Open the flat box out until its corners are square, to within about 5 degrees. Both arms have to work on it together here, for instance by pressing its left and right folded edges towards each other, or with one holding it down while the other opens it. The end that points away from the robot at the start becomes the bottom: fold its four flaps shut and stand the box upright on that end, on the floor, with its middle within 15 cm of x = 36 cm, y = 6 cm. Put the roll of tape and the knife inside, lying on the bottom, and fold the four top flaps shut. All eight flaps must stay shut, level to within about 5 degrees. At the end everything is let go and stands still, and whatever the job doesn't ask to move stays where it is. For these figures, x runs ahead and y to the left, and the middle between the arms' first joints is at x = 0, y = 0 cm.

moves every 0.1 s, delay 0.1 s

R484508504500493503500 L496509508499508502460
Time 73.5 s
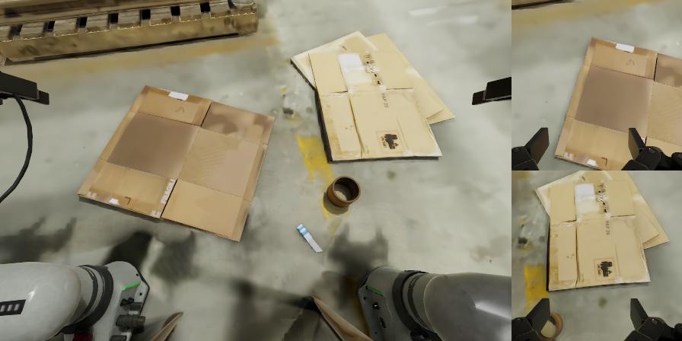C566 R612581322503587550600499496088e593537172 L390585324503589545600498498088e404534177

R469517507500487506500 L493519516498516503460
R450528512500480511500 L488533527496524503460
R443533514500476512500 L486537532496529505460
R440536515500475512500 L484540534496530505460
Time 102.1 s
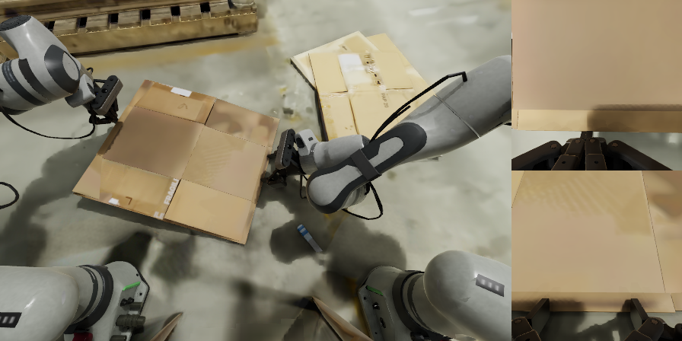C566 R506678330431570518526500597089e615555304 L378663368506600499475501403000e399522280

R501504500 L512456495500500503500
R501504500 L514460495500500503500
R501504500 L514466494500500503500
R501504500 L514476495
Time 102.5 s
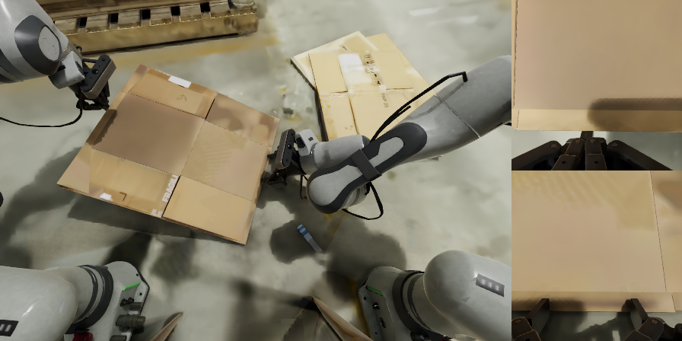C566 R506678330431570518526500597089e616555304 L381643367501600500475500403000e400515267

R500504500 L514482495
R500504500 L513490495
R500504500 L513494495
R500504500 L512498495
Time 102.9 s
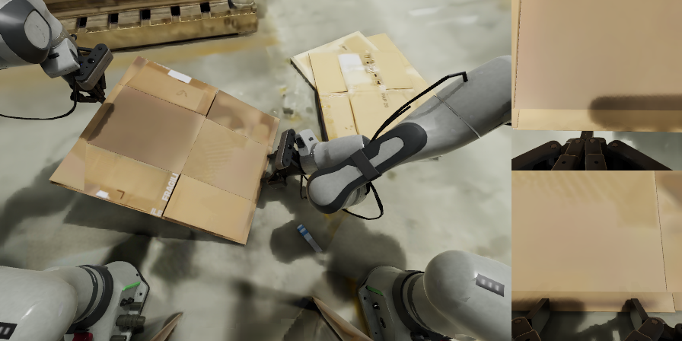C566 R506678330431570518526500597089e616555304 L383637367500600501475501403000e400513262

R500504500 L513499495
R500504500 L513500495
R500504500 L513501495
R500504500 L511502496
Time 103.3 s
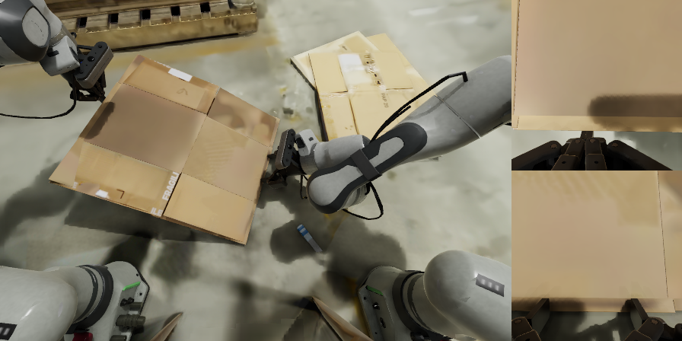C566 R506678330431570518526500597089e616555304 L385636366500600500475500403000e400513261

R500504500 L507502497
R500504500 L503500498
R500504500 L502500499
R500504500 L502500499
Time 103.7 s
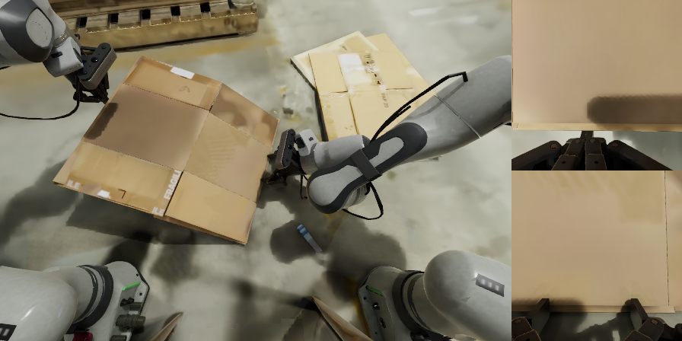C566 R506678330431570518526500597089e616555304 L386636366500600500475500403000e400512261

R500504500 L502500499
R500504500
R500504500
R500504500
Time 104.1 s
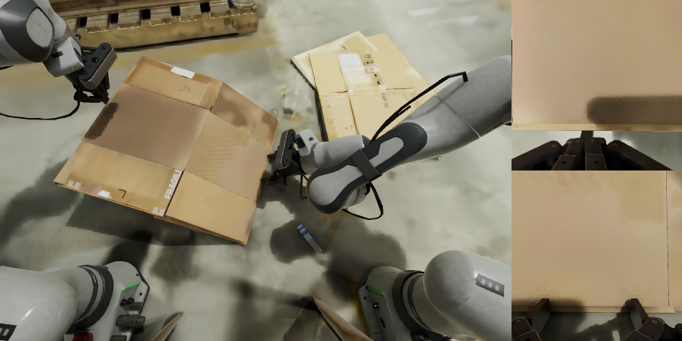C566 R506678330431570518526500597089e616555304 L387636365501600500475500403000e400512261

R500504500
R500504500
R500504500
R500504500
R500504500 L506498498
R500504500 L511496497
R500504500 L517494495
R500504500 L518494496
